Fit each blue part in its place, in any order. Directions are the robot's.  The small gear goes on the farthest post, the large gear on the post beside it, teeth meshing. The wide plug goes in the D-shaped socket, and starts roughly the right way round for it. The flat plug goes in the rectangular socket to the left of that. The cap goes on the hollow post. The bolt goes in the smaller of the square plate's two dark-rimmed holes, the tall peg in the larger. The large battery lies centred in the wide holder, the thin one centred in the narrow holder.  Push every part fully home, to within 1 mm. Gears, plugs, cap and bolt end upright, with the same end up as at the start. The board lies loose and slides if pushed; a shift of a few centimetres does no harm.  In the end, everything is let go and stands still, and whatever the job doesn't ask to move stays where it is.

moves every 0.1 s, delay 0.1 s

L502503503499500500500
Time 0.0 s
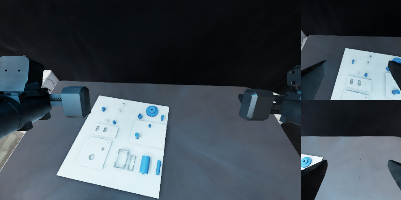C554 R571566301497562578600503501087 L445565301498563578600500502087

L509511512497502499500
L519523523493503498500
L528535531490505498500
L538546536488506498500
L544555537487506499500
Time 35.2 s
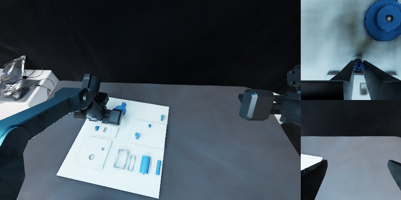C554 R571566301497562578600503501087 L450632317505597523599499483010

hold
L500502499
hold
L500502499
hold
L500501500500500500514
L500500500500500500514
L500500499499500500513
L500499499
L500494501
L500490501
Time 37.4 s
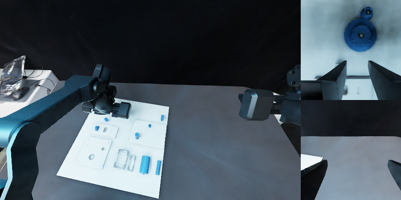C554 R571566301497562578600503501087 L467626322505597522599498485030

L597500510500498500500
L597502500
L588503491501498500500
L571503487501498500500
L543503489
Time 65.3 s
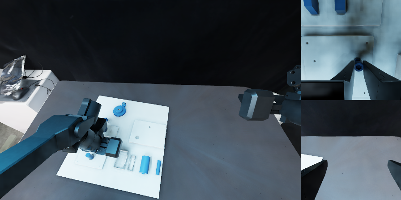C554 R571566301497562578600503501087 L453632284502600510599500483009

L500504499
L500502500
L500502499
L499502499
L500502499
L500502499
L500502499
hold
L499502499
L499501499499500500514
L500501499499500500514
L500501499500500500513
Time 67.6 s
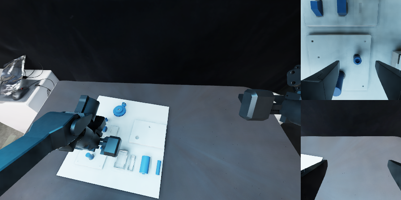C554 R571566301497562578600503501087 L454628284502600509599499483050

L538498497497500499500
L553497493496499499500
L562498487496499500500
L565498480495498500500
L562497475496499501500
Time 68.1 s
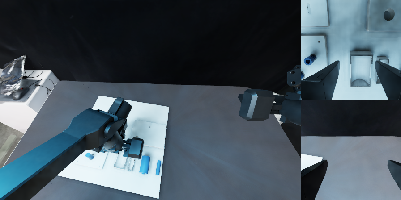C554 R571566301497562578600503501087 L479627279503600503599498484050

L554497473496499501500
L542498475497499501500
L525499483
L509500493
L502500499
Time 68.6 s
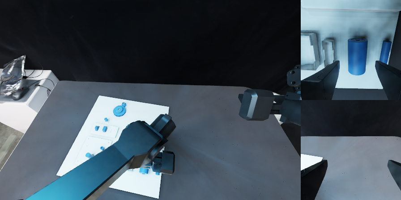C554 R571566301497562578600503501087 L497626269501600499599499486050

hold
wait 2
L500502501
L500505500
L500507499
L500506499
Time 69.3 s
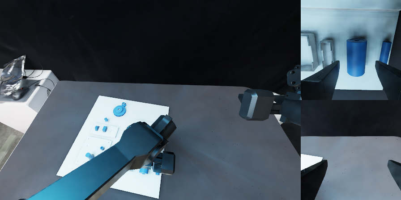C554 R571566301497562578600503501087 L497628269501600499599499486050

L500505500
L500505499
L500505499
L499506499
L500505499
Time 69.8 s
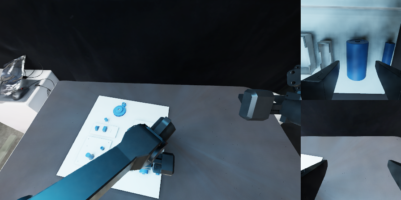C554 R571566301497562578600503501087 L497630269501600499599499486050

L500505500
L500505500
L500504500
L501504499
L500504499
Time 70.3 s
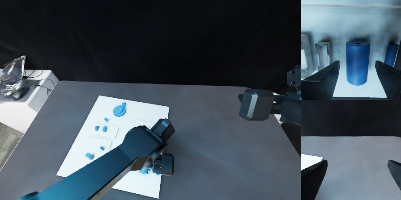C554 R571566301497562578600503501087 L497633269501600499599499486050

L500504499
L499502499500501500460
L499501500500501500460
L499500500500500500465
L500500500500500500473
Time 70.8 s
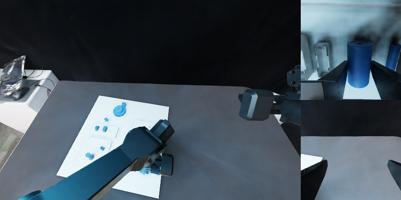C554 R571566301497562578600503501087 L497633269501600499599499485028

L500500500499500500473
L500500500500500500473
hold
hold
hold
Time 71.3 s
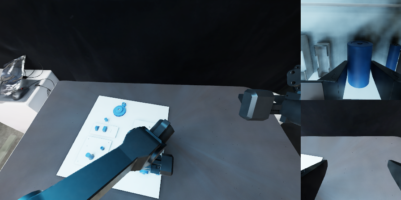C554 R571566301497562578600503501087 L497633269501600499599499485028

hold
L500494500
L500489500
L501482501
L500480500
L500487500
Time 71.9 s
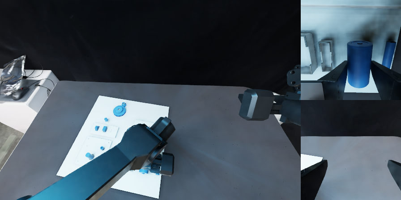C554 R571566301497562578600503501087 L497627269501600499599499485028

L500495500
hold
hold
L493500503
L476500509
L456501514500501500490
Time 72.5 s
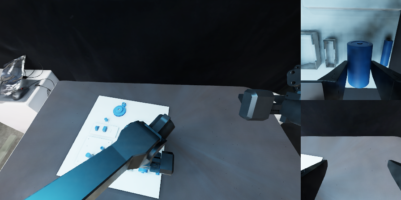C554 R571566301497562578600503501087 L493626271501600499599499486028

L446501514
L449501508501502500490
L465500503
L485500501
L497500500
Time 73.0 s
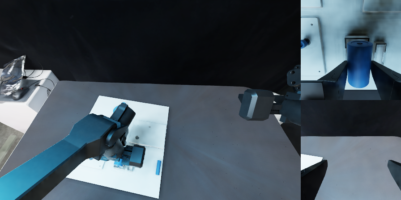C554 R571566301497562578600503501087 L473626274501600499599499483028

hold
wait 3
L501501500
L501504500
L501504500
L500504500
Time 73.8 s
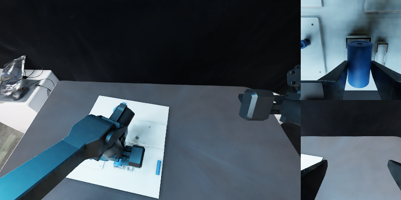C554 R571566301497562578600503501087 L473627274501600500599499483028

L500504500
L500504500
L500503500
L500504500
L500504500
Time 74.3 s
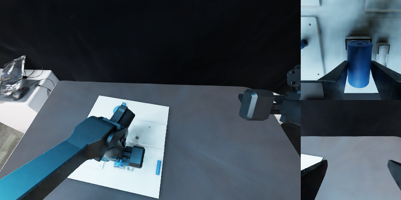C554 R571566301497562578600503501087 L473629274501600500599499483028

L500505500
L500505500
L500505500
L499505499
L500505500
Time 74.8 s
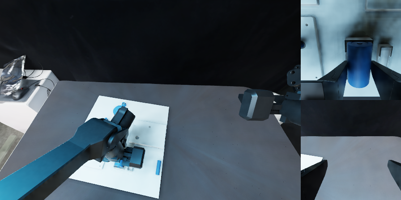C554 R571566301497562578600503501087 L473632274501600500599499483028

L500505500
L500505499
L500504499
hold
L500500500
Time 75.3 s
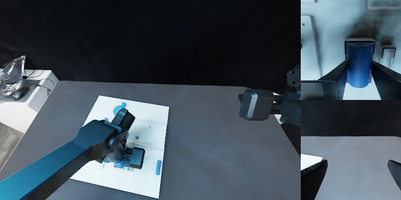C554 R571566301497562578600503501087 L473633274501600500599499483028

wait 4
L500499500500500500514
L500499500500500500514
L500499501500500500513
L500498501
L500492500
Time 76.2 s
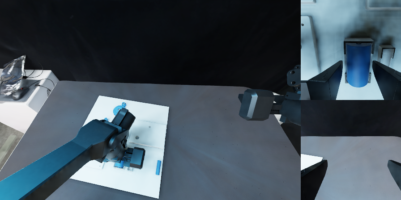C554 R571566301497562578600503501087 L474632274502600499599498483040

L500487500
L500480500
L500476500
L500484500
L501494500
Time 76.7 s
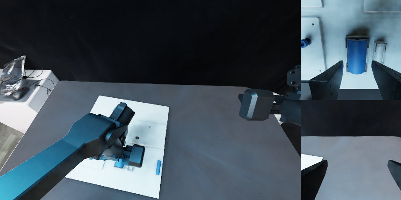C554 R571566301497562578600503501087 L474625274502600499599498483040

hold
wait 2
L508501500
L528503501
L552507498
L570510492500501500500
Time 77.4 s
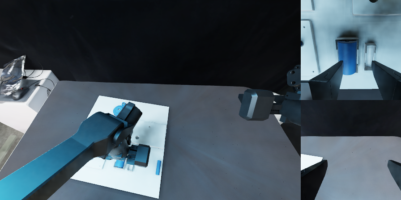C554 R571566301497562578600503501087 L488627274501600499598499483040

L575512485
L566512480
L544509483499501500500
L517504492
L504501500
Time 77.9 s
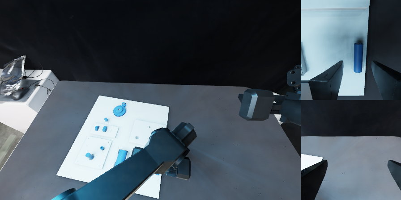C554 R571566301497562578600503501087 L510631268500600499598500482040

L500500501
hold
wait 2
L500501500500500500488
L500503499500500499489
L500504499
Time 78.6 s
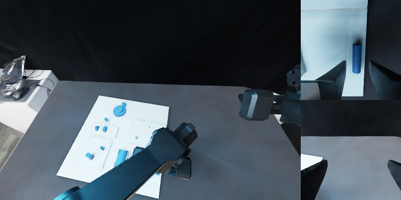C554 R571566301497562578600503501087 L510632268501600499598499482024

L500504500
L499505500
L499505500
L500505499
L500504499
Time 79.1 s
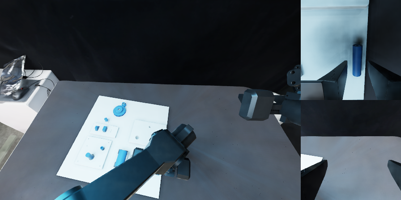C554 R571566301497562578600503501087 L510634268501600499598499482028

L500505500
L500505500
L500504500
L499502500500500501472
L498501500499500500472
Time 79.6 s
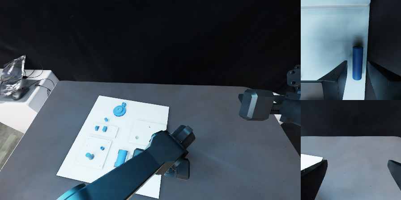C554 R571566301497562578600503501087 L510635268501600499598499482013

L499501500500500500486
L500501499500500500490
L499501499500500501490
L499500500500500500490
hold
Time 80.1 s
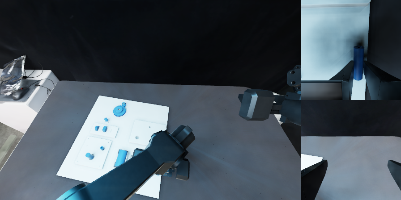C554 R571566301497562578600503501087 L510635267501600499598499481011

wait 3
L500497500
L500494500
L500490500
L500488501
L501492501
L500497500
hold
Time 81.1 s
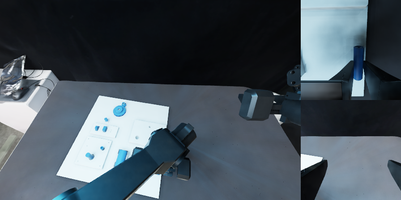C554 R571566301497562578600503501087 L510632267501600499598498481011

hold
L484499505
L447497513500499500490
L419497514
L430499506500499501490
L468500500
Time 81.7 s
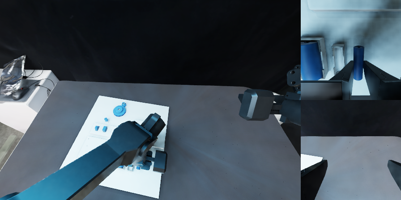C554 R571566301497562578600503501087 L485630271501600498598499482011

L494499499
hold
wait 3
L500502501
L500504501
L500503501
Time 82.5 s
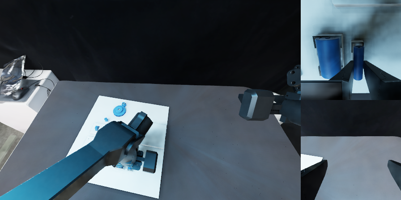C554 R571566301497562578600503501087 L484631271501600499598498483011

L500503500
L500504500501499500490
L500505500
L500503500
L500503499
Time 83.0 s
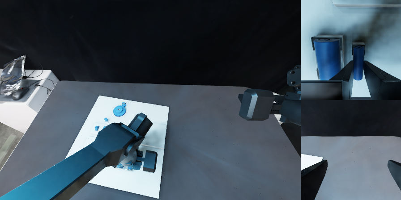C554 R571566301497562578600503501087 L484632271501600499599499484011

L500505499
L501505500
L500505499
L500505500
L500503500
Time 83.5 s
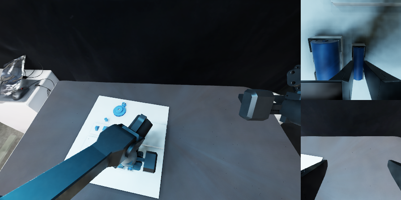C554 R571566301497562578600503501087 L484634271501600499599499484011

hold
hold
hold
L500500500500501500514
L500499500500501500511
L500498500500500500510
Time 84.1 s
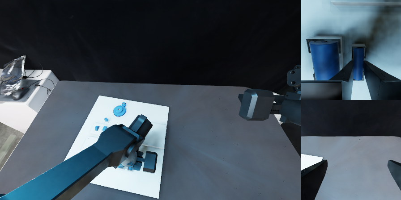C554 R571566301497562578600503501087 L484635271501600499599499484026

hold
L500493500
L500488500
L500478500
L500471500
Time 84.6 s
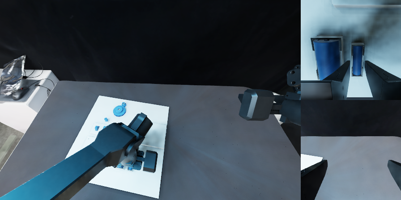C554 R571566301497562578600503501087 L484630271501600499599499484021

L500480500
L500493500
hold
hold
L498494508503499498500
L490478527511497494500
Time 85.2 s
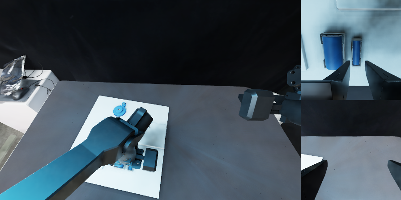C554 R571566301497562578600503501087 L484624272502600500599498484021

L477453550524495491500
L460429562534493491500
L443409560541492494500
L431399547543490499500
L429401527539489505500
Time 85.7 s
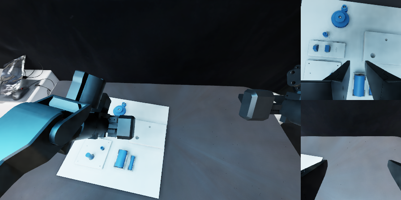C554 R571566301497562578600503501087 L458584299507579561600494495021

L440416509532490507500
L462445500520494506500
L485477499508498503500
L497496499
hold
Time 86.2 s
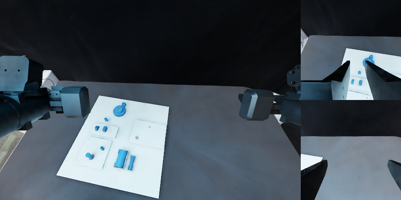C554 R571566301497562578600503501087 L445565301497563578600501502021

hold
hold
hold
hold
hold
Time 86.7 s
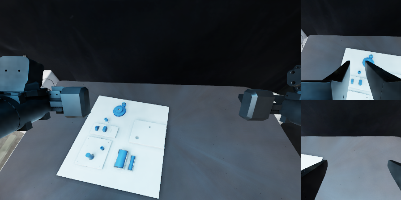C554 R571566301497562578600503501087 L445565301498563578600501502021

hold
hold
hold
hold
hold
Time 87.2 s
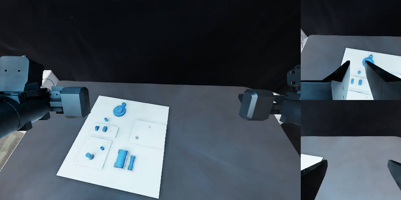C554 R571566301497562578600503501087 L445565301498563578600501502021

hold
hold
hold
hold
hold
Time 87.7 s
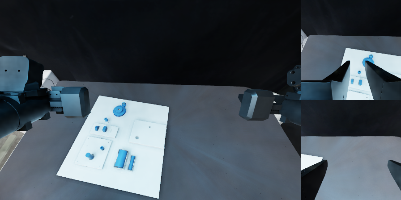C554 R571566301497562578600503501087 L445565301498563578600501502021

done
